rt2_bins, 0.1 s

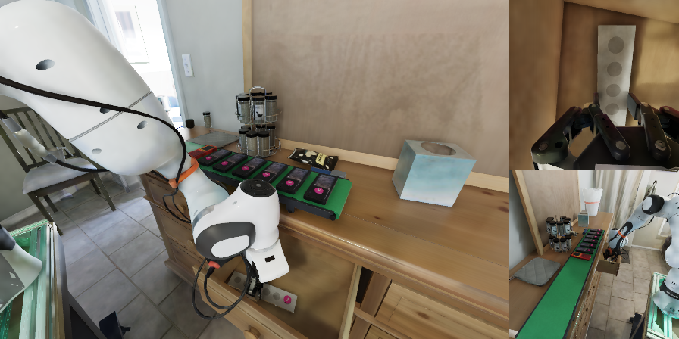R 477 -364 -220, 1 3 -100, 92 40 2, 44. Camera 250 -611 335, 59 66 -47, 73 -68 -4

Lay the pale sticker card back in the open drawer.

0 128 128 128 127 128 128 243
